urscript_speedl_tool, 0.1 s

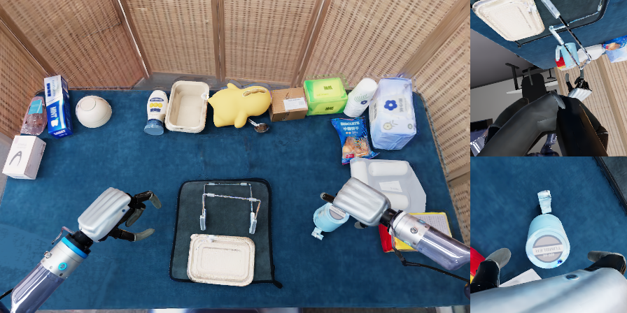R 284 725 151, -4 100 1, -76 -3 65, 93, tips 2 71 140, -1 152 145, -20 74 102, -28 69 77, -43 71 65. L -178 637 111, 88 47 -11, 23 -21 95, 46, tips 3 89 125, 19 132 143, 28 80 100, 37 74 77, 49 74 66. Camera 864, 1 93 38, 100 -1 0

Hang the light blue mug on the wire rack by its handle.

speedl(in_tool([0.002, 0.008, 0.005, 0.07, 0.00, -0.07]), a=5) # right
rq_move(32) # right
set_thumb([0.000, 0.000, 0.000]) # right
set_index([0.000, 0.000, 0.000]) # right
set_middle([0.000, 0.000, 0.000]) # right
set_ring([0.000, 0.000, 0.000]) # right
set_little([0.000, 0.000, 0.000]) # right
speedl(in_tool([-0.012, 0.000, -0.022, 0.04, 0.05, 0.14]), a=5) # left
rq_move(124) # left
set_thumb([0.000, 0.000, 0.000]) # left
set_index([0.000, 0.000, 0.000]) # left
set_middle([0.000, 0.000, 0.000]) # left
set_ring([0.000, 0.000, 0.000]) # left
set_little([0.000, 0.000, 0.000]) # left
